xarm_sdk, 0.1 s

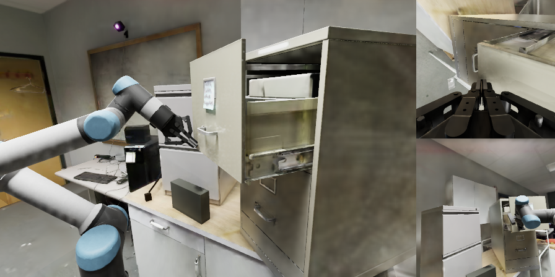R 289 -148 474, 40 -61 -68, 57 -42 71, 1. Camera -263 -572 650, 82 53 -23, 54 -84 -4
arm.set_servo_cartesian([288.5, -147.7, 474.3, 133.9, 10.6, 43.2])
arm.set_gripper_position(13)

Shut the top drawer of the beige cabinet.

arm.set_servo_cartesian([295.9, -153.3, 474.3, 133.9, 10.7, 43.1])
arm.set_gripper_position(0)
